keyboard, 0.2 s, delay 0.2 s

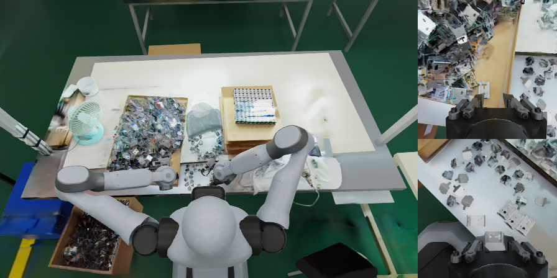R 24 1279 462, -12 99 12, 70 0 71, 34. L -215 1247 498, -4 93 36, 99 -1 14, 35. Camera 1319, -1 86 52, 100 1 0

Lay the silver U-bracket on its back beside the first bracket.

R> x34 L> a5 r2 s3 i1
